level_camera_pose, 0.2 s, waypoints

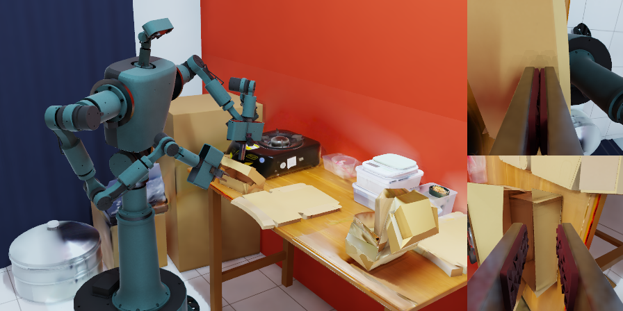R -34 736 1778, 64 58 50, -43 82 -39, 16. L 31 696 1893, -15 98 -15, -78 -21 -59, 0. Camera 843, 0 34 94, 100 0 0
R492684694564558550457582461016 L508674723485598485422479441000

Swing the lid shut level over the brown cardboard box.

L507675722486598486422480440000
